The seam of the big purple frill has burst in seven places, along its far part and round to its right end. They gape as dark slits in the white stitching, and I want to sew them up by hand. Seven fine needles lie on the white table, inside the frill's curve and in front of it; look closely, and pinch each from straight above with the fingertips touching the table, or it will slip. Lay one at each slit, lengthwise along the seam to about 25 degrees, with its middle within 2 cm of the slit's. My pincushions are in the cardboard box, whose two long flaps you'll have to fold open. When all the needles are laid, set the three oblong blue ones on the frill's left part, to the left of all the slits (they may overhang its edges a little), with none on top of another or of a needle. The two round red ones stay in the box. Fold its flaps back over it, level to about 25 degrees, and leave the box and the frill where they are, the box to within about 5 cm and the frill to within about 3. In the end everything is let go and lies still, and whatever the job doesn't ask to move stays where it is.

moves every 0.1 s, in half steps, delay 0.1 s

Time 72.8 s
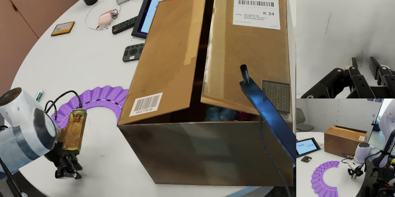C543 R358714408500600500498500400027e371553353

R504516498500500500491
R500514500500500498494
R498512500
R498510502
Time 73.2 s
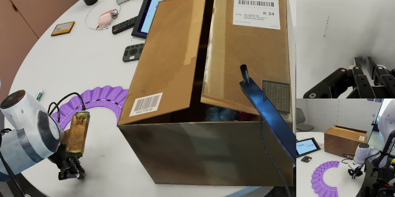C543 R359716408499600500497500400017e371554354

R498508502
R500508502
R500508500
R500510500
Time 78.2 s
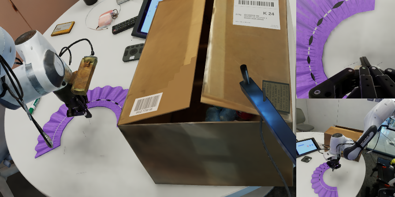C543 R364707459502600502484502401000e374570366

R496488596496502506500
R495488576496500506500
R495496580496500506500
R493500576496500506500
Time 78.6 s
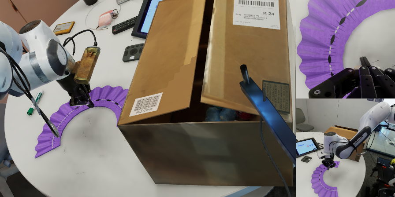C543 R365707470502600502481502402000e374578370

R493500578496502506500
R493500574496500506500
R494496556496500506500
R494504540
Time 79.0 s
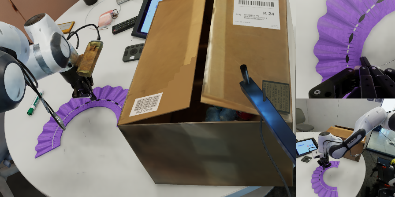C543 R365708478502600501479501402000e373586373

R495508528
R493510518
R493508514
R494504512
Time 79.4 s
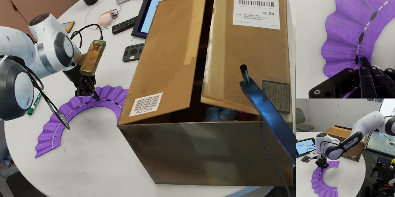C543 R365713482502600501478501402000e372593375

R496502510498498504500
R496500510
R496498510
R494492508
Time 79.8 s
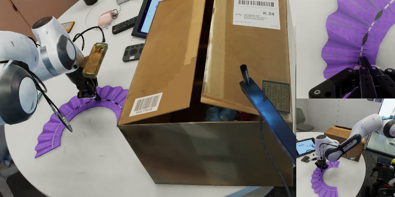C543 R365715483502600501478501402000e372596376

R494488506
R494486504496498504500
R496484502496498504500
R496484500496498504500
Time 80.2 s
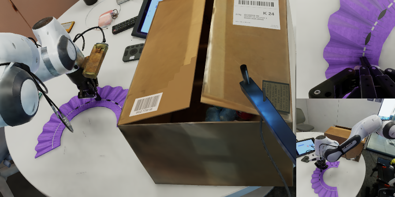C543 R365716484502600501478501403000e371598376

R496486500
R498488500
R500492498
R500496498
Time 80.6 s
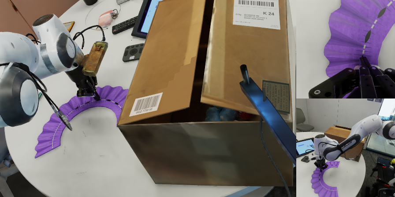C543 R364714484500600500479500402000e371598376

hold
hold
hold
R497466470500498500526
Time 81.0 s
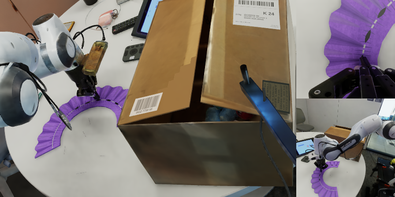C543 R364714484500600500479500402000e371597376

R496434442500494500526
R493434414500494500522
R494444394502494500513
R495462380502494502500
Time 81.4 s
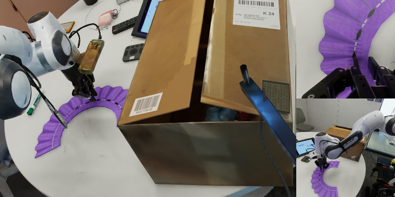C543 R364708478501600499481499402027e372588373

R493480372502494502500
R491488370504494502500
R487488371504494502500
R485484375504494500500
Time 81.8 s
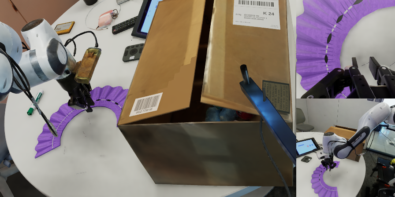C543 R364708463500600497483497401027e373574368

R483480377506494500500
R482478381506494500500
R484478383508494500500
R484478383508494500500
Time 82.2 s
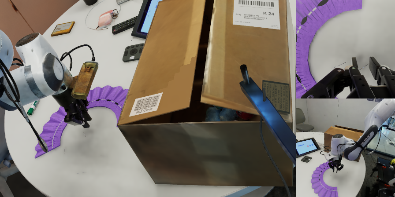C543 R362708447500600496486496401027e374565363

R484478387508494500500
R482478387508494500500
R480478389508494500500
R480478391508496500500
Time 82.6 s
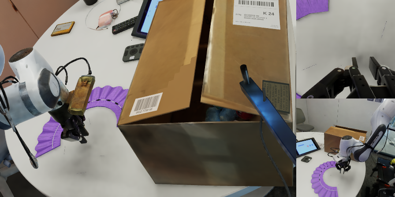C543 R362708432500600496489496401027e373557357

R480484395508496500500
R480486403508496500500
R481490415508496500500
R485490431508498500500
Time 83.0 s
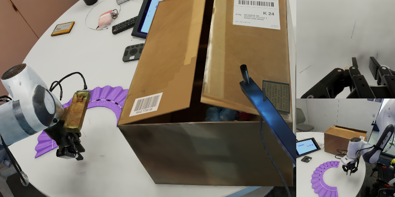C543 R360709419500600496492496400027e373553353

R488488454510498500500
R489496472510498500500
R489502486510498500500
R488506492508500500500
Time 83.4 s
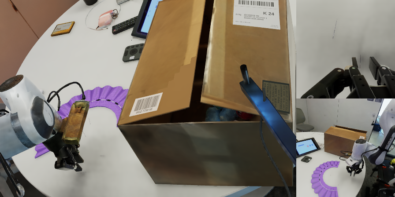C543 R361710411500600496493496400027e373551351

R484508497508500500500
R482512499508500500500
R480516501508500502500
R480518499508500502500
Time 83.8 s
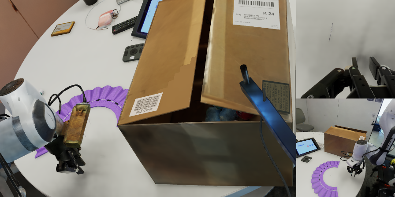C543 R361711409501600496493496400027e372551352

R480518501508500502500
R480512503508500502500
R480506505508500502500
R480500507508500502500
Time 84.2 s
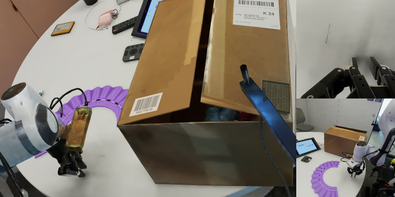C543 R361714409501600496493496400027e372552353

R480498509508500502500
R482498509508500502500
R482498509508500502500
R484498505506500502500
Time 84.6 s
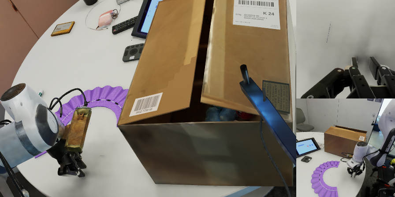C543 R360714410501600498494498400027e372553353

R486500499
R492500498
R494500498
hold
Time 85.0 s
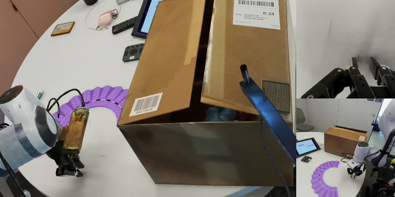C543 R359714410500600500493500400027e372553353

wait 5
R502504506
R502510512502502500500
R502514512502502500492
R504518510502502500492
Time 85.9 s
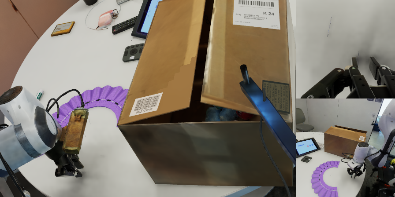C543 R358714410500600500493500400025e372553353

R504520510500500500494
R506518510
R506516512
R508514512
